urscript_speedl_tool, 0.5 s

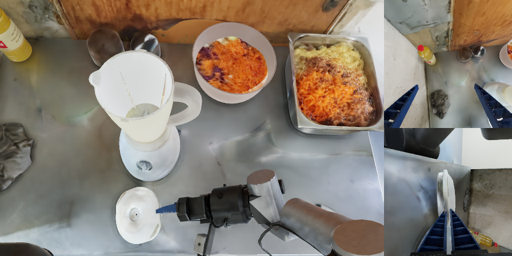R -42 777 57, -86 50 -6, -50 -87 -4, 5. L -433 366 378, 8 82 57, 99 0 -13, 101. Camera 873, 5 94 35, 100 -5 0

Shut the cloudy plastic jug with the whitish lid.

speedl(in_tool([-0.008, 0.017, -0.001, -0.06, -0.02, -0.01]), a=5) # right
rq_move(255) # right
speedl(in_tool([0.000, 0.000, 0.000, 0.00, 0.00, 0.00]), a=5) # left
rq_move(0) # left
